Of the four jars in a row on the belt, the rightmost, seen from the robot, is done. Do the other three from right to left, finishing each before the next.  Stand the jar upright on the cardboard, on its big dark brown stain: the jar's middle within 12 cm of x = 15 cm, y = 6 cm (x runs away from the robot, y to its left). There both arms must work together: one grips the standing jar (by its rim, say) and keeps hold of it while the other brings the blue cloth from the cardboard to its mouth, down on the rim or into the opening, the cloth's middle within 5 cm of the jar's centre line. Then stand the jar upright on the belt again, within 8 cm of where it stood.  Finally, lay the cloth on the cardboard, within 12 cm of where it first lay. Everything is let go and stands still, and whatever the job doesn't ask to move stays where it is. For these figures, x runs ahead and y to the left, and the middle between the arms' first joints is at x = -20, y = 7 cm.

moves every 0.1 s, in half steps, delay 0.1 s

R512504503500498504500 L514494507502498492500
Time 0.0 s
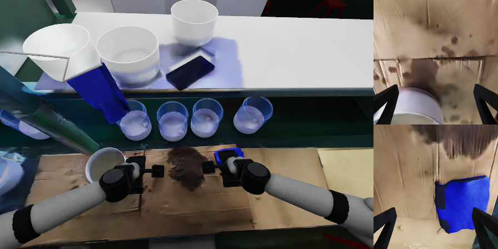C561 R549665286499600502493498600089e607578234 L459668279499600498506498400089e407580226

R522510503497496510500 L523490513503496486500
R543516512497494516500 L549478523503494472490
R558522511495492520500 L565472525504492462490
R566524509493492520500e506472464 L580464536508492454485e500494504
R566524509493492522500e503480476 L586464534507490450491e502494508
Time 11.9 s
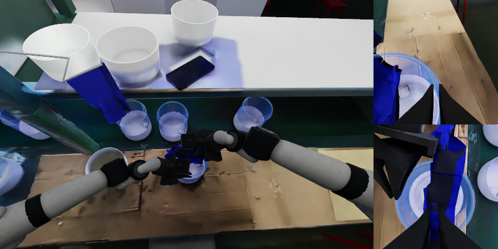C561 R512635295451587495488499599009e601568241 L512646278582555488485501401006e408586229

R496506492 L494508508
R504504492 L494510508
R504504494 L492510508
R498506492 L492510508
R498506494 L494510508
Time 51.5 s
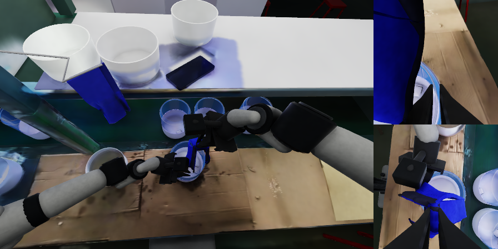C561 R513605292450586492486501599009e600555233 L511647279582557490487501401007e408584229

R492494504 L498506504e504494504
R500494500 L496506504
R502494502 L496506504
R502496502 L496506504
L496506504
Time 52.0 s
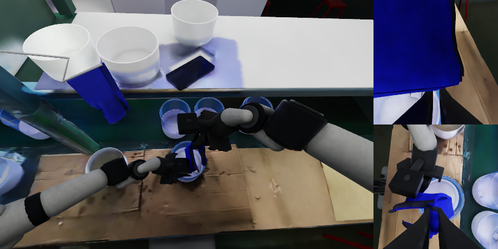C561 R511604292450586492486500599009e598555235 L511647279582556490487502401007e409583230

L496506504
L496506504
L496506504
L496506504
L496506504
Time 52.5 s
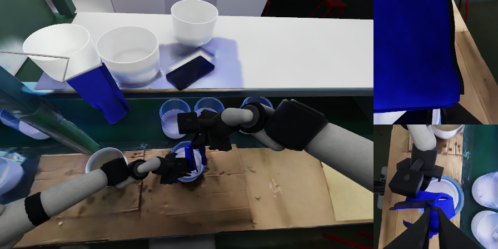C561 R511604292450586493486500599009e598555235 L511647279582556490487502401007e409584230

L496506504
L496506504
L496506504
R498516500 L496506504
R498532502 L496506504
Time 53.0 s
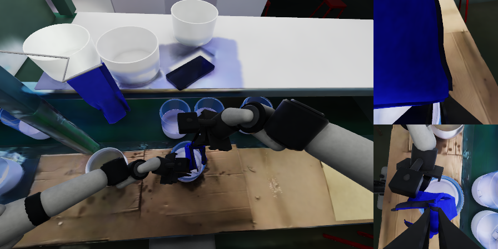C561 R511604293450586493487500599009e599556235 L511647279582556490487502401007e409584230

R498562500 L496506502
R496588498 L496506504
R492600494 L496506504
R488596495 L496506504
R490584495 L496506504
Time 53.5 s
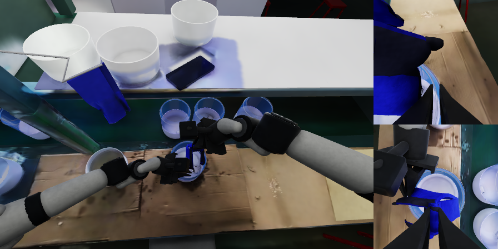C561 R512619295450587495489499599009e599561238 L511647279582556490487502401007e409584230

R500576502 L496506502
R508560508 L496506502
R507550512 L496506502
R490538507 L496506502
R468524502 L496506502
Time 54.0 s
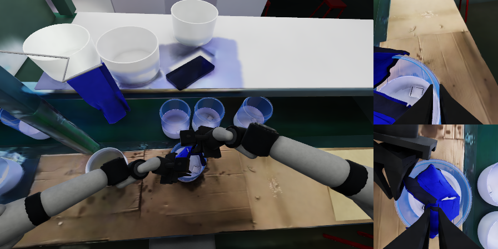C561 R513634297451587495489499599009e600567242 L511647279582556490487502401007e409584230

R474510495 L496506502
R497508490 L496506502
R506506492 L496506502
R502506492 L496506502
R496506492 L496506502
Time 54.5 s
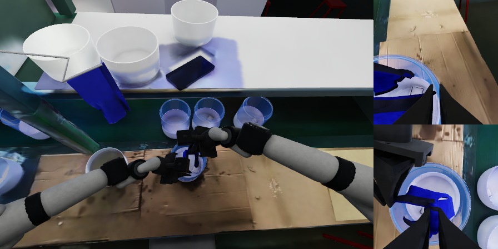C561 R510635298450587495488499599009e598569245 L511647279582556490487502401007e409584230

R497506490 L496506502
R496506492 L496506502
R497506490 L496506502
R498504492 L496506502
R498502496 L496506502
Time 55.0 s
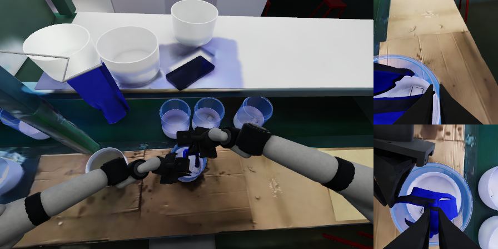C561 R510636297450587494488499599009e599569245 L511647279582556490487502401007e409584230

L496506502
L496506502
L496506502
L496506502
L496506502
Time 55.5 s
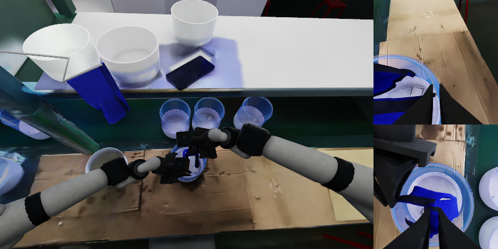C561 R510636297450587494487499599009e599569245 L511647279582556490487502401007e409584230

L496506502
L496506502
L496506502
L496506502
R500484498 L496506502
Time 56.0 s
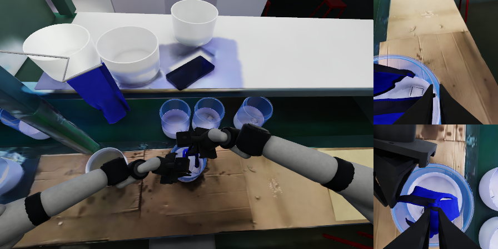C561 R510636297450587494487499599009e599569244 L511647279582556490487502401007e409584230

R500466496 L496506502
R504432496 L496506502
R504402498 L496506502
R508382500 L496506502
R508380492 L496506502
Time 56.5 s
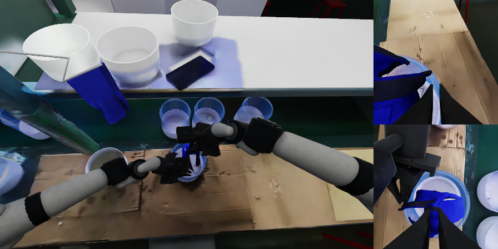C561 R510623295449586492486501599009e599564240 L511647279582556490487502401007e409584230

R534400492 L496506502
R563424491502504502493 L496506502
R592462493500508504493 L496506502
R603486491500506506493 L496506502
R599514491500506506493 L494490502498498500494e502482498
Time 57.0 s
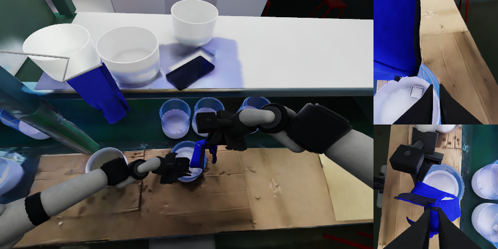C561 R523604293448585494487500599009e602555226 L511647279582556490487502401007e409583230

R588536495500508508493 L492476504498498496494e500474492
R556558495497508510493 L480468507498496492494
R532568500497508512493 L473460511501496486494
R512574505499506512493 L449460519501490480494
R504576504499506512493 L429464524499484476494
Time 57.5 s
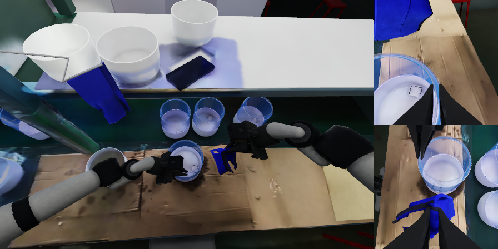C561 R537616291441580495491499600009e606556214 L507643280586551492490501400006e408579226

R504574508499508510493 L404478535499474484494
R506574508499508510493 L394488539500470492494
R504574508499506510493 L398488545502468496494
R500576506499506512493 L405486549502470498494
R498576508499506512493 L417488554502472498494
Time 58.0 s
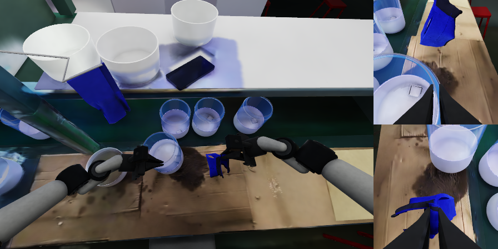C561 R538633292434575498496499600009e608562218 L486641287590543509511499401006e405573215

R500578506499506510493 L423486562504472498494
R508574506499506512493 L432484569504474498494
R516574505499506512493 L438484573504476498494
R536568508499510512493 L448486579504476498494
R544560506499510514493 L458488582504476496494
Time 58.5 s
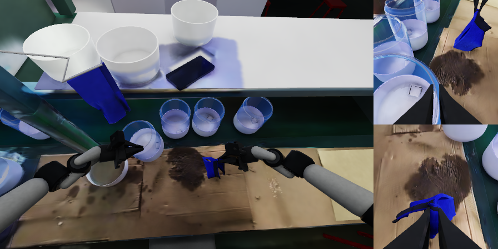C561 R541653294426567501500499600009e610571225 L464641304584544533537499407006e405572214

R558548507499512512493 L468488584502478496494
R566542507499512512493 L469486589502478498494
R566534509501510512493 L477488593502478500494
R572536510502510508493 L485492593502480502494
R568538507500506504493 L498502584498484506494
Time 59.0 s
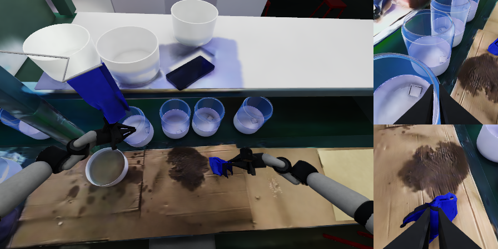C561 R555664295419559506507499600009e611578226 L454642324574545549555500417006e406578222

R568538507 L506508574493486510494
R564538509 L513508563493490512494
R558542509 L513502557495494512494
R552544507 L510500541500498508494
R546544506 L509500528502500506494
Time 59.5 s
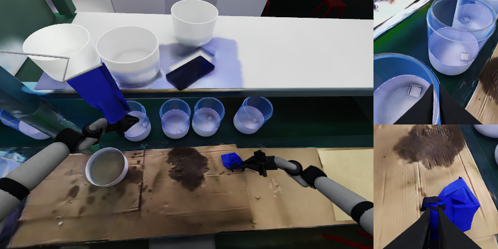C561 R572674295419558507509499600009e611585229 L454648338564556553564498424006e409584232

R540540506 L505504514
R536538506 L504510508
R518524503 L502506504
R504508504 L500504502
R498496506 L500504500
